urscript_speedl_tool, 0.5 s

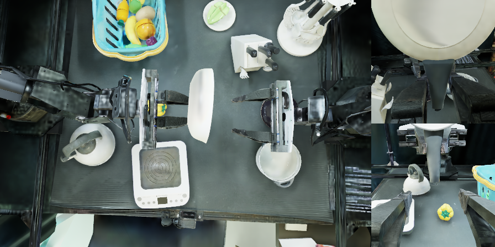R 109 499 68, -100 -9 2, 2 0 100, 55. L 28 457 70, 100 -3 -4, -4 1 -100, 22. Camera 706, 0 99 10, 100 0 0

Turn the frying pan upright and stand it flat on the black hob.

speedl(in_tool([0.008, 0.000, 0.124, 0.00, 0.01, 0.00]), a=5) # right
rq_move(55) # right
speedl(in_tool([0.000, 0.000, 0.000, 0.00, 0.00, 0.00]), a=5) # left
rq_move(232) # left
